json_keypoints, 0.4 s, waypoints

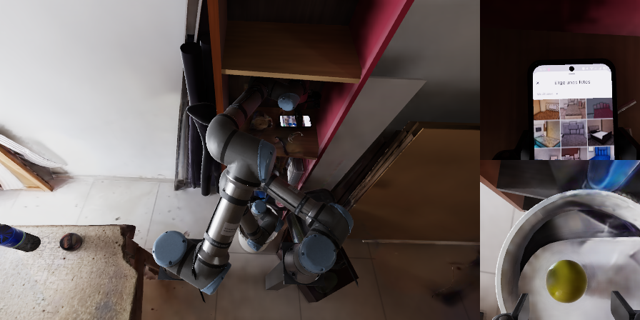R 337 -84 -343, 14 2 -99, 17 -99 0, 79. L 663 -265 230, 0 -17 -99, -100 -3 0, 80. Camera -164 28 1165, 53 0 -85, 3 -100 2
{"right": {"points": [320.6, -86.6, -224.4, 328.6, -35.3, -343.3, 345.3, -132.8, -343.2]}, "left": {"points": [662.1, -244.3, 348.6, 612.6, -266.6, 230.4, 712.7, -263.2, 230.4]}}

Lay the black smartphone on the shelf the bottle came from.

{"left": {"points": [668.7, -243.4, 348.8, 639.0, -265.2, 230.7, 699.2, -263.4, 230.6]}}
